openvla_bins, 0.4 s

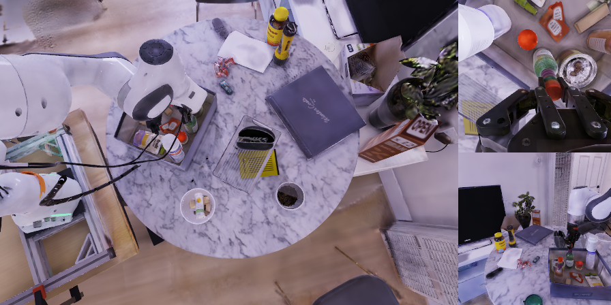R -144 -137 828, 2 21 98, -25 -94 21, 25. Camera 942, 0 -22 -98

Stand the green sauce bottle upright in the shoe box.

128 128 128 129 127 128 142
